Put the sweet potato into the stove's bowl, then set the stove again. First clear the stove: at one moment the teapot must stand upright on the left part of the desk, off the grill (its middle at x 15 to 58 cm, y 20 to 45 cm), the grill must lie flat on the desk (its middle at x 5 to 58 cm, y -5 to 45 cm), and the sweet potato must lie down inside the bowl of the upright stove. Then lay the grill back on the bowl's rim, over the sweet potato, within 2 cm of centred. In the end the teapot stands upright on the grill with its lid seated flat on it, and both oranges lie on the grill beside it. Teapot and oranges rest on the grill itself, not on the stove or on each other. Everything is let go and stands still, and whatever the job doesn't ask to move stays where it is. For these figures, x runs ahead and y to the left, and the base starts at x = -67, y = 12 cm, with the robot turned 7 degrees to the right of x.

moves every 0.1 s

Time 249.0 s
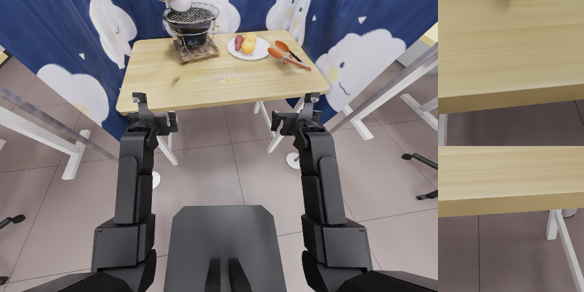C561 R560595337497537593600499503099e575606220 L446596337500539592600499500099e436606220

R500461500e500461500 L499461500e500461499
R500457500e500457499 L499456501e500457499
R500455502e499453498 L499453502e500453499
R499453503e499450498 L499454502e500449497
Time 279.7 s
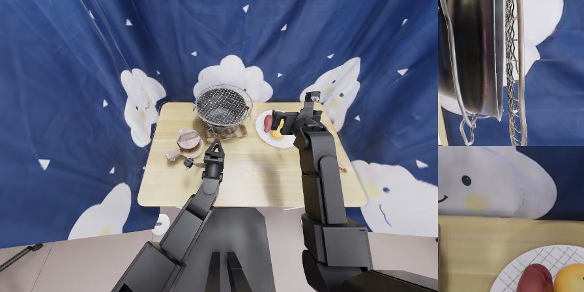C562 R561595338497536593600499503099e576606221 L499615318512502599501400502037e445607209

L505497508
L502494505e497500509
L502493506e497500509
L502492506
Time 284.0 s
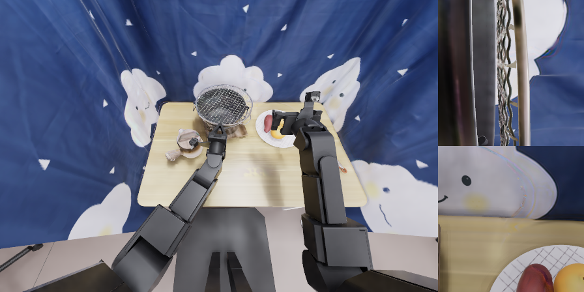C562 R561595338497536593600499503099e576606221 L501614338513500599500400500006e446608230

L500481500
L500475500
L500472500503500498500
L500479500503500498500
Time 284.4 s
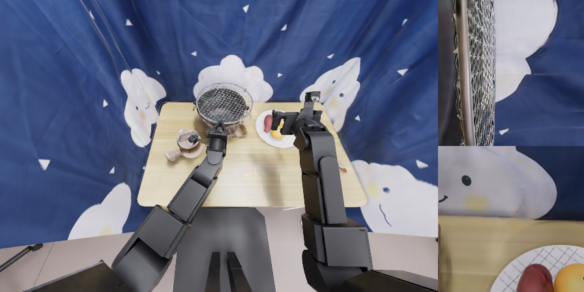C562 R561595338497536593600499503099e576606221 L502609338513501599501400501002e446608230

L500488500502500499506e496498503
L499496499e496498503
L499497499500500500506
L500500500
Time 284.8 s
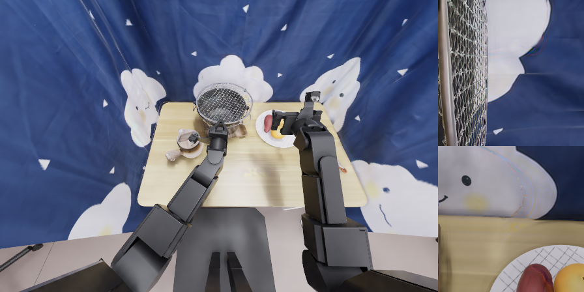C562 R561595338497536593600499503099e576606221 L502608338513500599501400500000e445608231

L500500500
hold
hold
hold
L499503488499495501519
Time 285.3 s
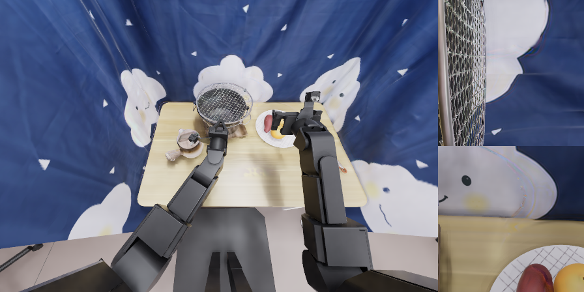C562 R561595338497536593600499503099e576606221 L501607338510499599501400499003e447608231

L498504476499491501519
L516512476498488499519
L530519483498485498509
L529517494497492497505e526499509
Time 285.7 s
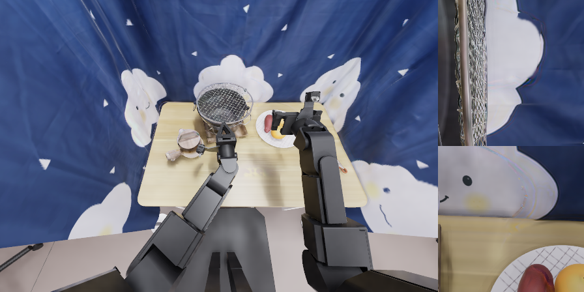C562 R561595338497536593600499503099e576606221 L506610332491499600500400499025e456609228

L522518502496495500500e513497520
L511511512500493504500
L511509512500494502500
L510507510e506496520
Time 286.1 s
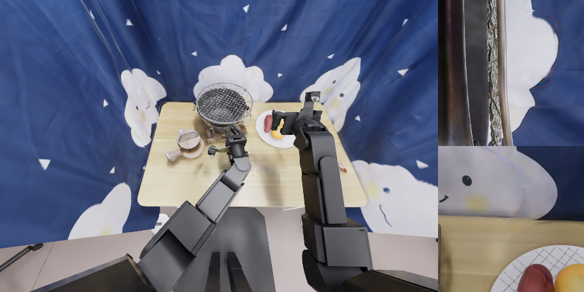C562 R561595338497536593600499503099e576606221 L512613335483500599500400500025e461608235

L501505511e493496521
L497501513
L496502507
L498504504
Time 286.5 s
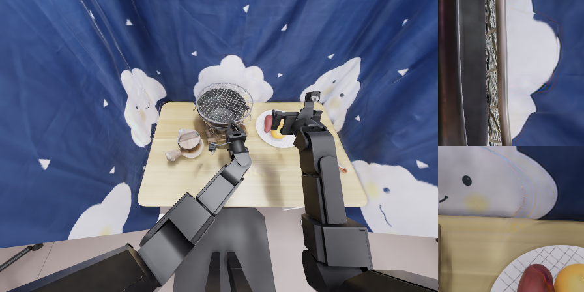C562 R561595338497536593600499503099e576606221 L512613339483499599501400499025e460607241

L497503506e490496515
L497501508e489495519
L498498510501502503500
L497503507
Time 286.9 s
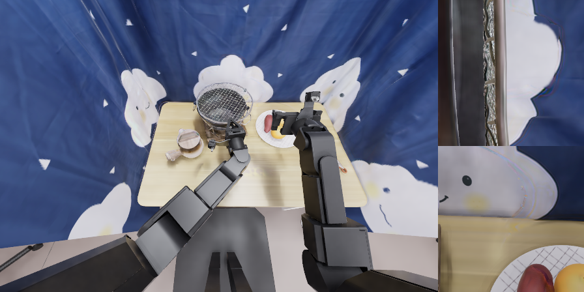C562 R561595338497536593600499503099e576606221 L511613342483499599501400499025e458606246

L497503502499500500495
L497502502499500500495e496498505
L497501501500499501492e496498505
L498499501501500502492
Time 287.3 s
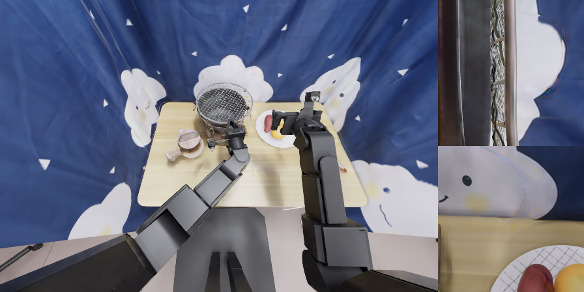C562 R561595338497536593600499503099e576606221 L511614342483500599500400500016e457606247

L498502500500500501492
L498501500500500501494
L498501500500500501495
L499500500500500500495
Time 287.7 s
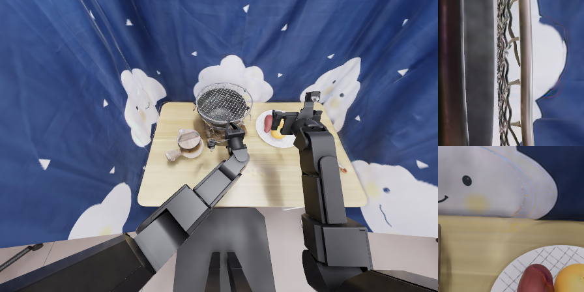C562 R561595338497536593600499503099e576606221 L511614342483500599501400500007e457605247

L500500500500500500495
L500499500500500500495
L500499500500500500495
L500498500500500500506
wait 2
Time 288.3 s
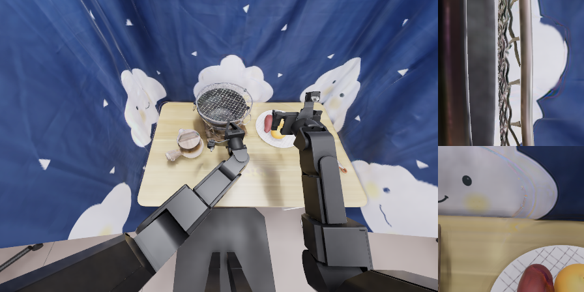C562 R561595338497536593600499503099e576606221 L510614342483500599501400500007e457605247

hold
hold
L500490500
L500482500
L500475500
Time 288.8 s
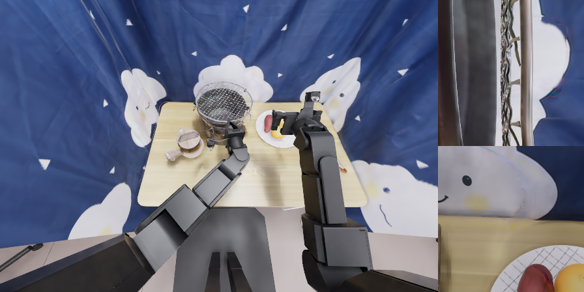C562 R561595338497536593600499503099e576606221 L510613342483502599503400502007e456605247

L501472500503500497500e493496508
L501481500502500497500e493496508
L501486502503501499500
L500491501
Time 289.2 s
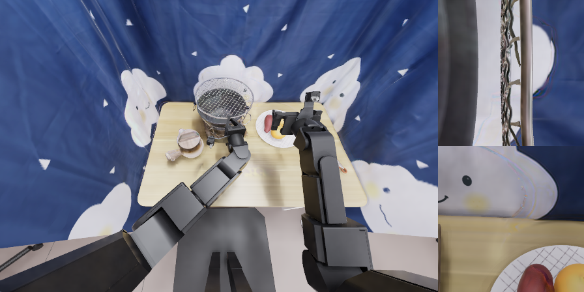C562 R561595338497536593600499503099e576606221 L510608342483501599502400501007e454605249

L501494500
L501494500
L501494500
L501494500
L501495500
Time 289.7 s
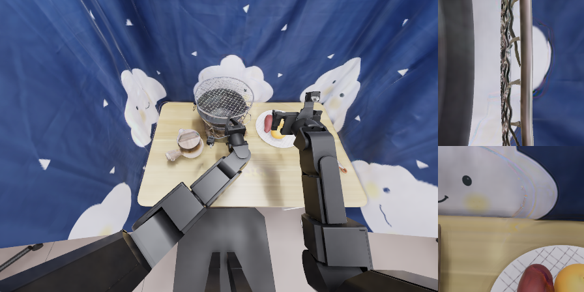C562 R561595338497536593600499503099e576606221 L510608342483500599501400500007e454605249

L501497500
L500498500
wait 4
L497499488500503500500
L494499477500505500500
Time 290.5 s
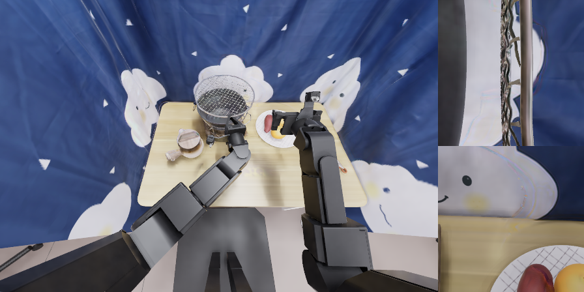C562 R561595338497536593600499503099e576606221 L510605341485498599500400498007e452605248

L490502465499507500500
L489509458498508501500
L489506457499508500500
L493502472499505500500
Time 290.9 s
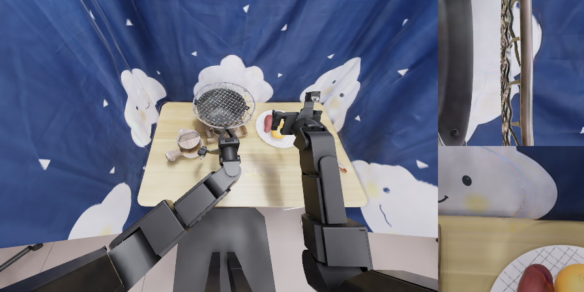C562 R561595338497536593600499503099e576606221 L506606328494499600501400499007e441606238

L494501473499505500500
L494501467499506500500
L490503458499508500500
L492507469498505501500e476495483
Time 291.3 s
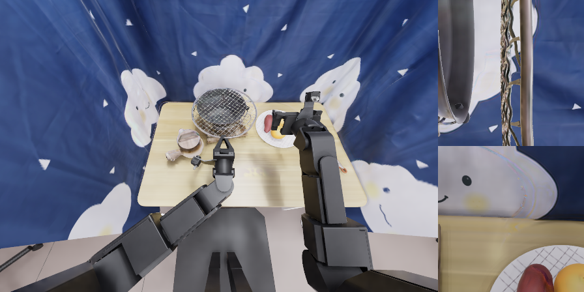C562 R561595338497536593600499503099e576606221 L504606318502499600500400499007e434606232

L493504471499505501500e477494486
L494500468500507500500
L490502459499508500500
L492507468497506501500
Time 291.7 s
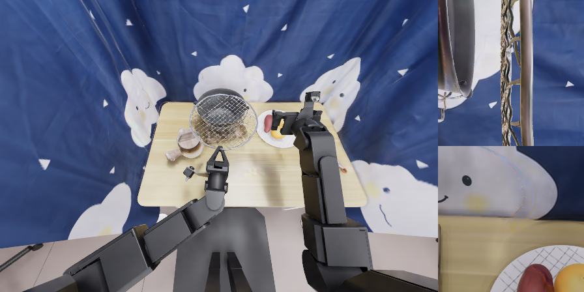C562 R561595338497536593600499503099e576606221 L500606305510498599501400498007e424603225

L493505470498505500500
L493500467499506499500
L491504458498508501500
L492507468497506502500
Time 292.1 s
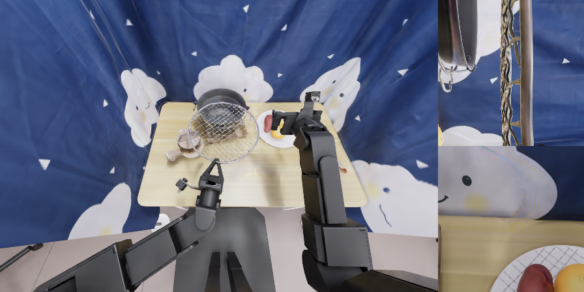C562 R561595338497536593600499503099e576606221 L498606294519498598501400498007e415599219

L493504471498506501500
L492501467499507500500
L490504458498508501500
L493508468497505501500
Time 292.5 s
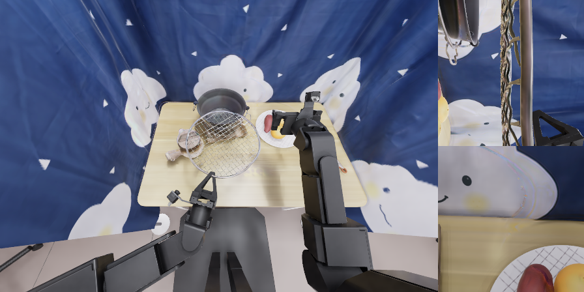C562 R561595338497536593600499503099e576606222 L495606283527498596501400498007e407594214

R500502502498501500500 L494507471497505500500
R501505504495501500500 L493506467499506500500
R502507505494501500500 L489513458497508502500
R502502507497501501500 L493514470496505502500
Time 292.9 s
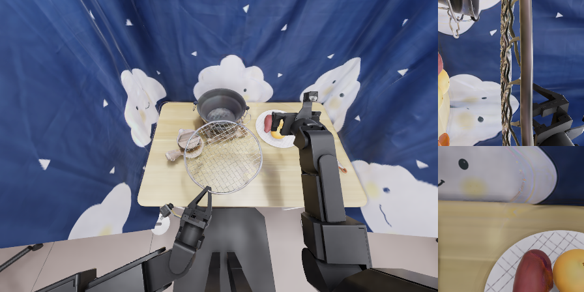C562 R561597338498541591600499503099e576607223 L492607272534497594499400498007e402590210

R502505509494502501493 L494519474497505502500
R503512510490503501493 L493523471499506501500
R502511513490503501500 L491534463497507504500
R502512513489503501494 L491543469496505505500
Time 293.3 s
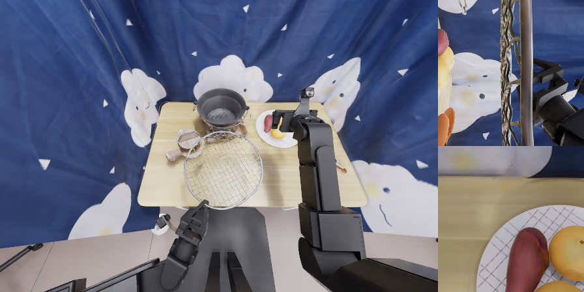C562 R563602341501554584600500499091e575607229 L490612263541495591497400496007e399587209

R502513514489503501494 L493545477496503504500
R503512514489504501500 L495545482497503504500
R503513513488504501495 L499545487497502503500
R502513513489503502495 L501545491498501503500
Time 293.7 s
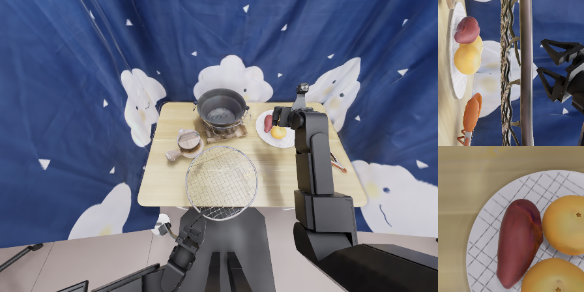C562 R564608345504567574600500494083e574606238 L488627257544498590498400499007e402589208

R502513513489503501500 L501543497499500503500
R502514512488503501495 L500543499499500503500
R501513513489503502495 L499542498
R501511512491503501500 L499538497499501503500
